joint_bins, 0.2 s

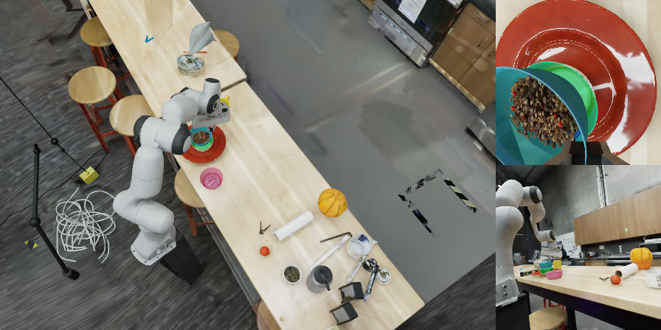R joints 15 34 3 -102 -5 113 1, 549 170 115, -35 -17 -92, 87 -44 -24, 1. Camera -101 -624 1684, 35 29 -89, 64 -77 0

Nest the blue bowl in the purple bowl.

120 120 134 114 144 154 112 0
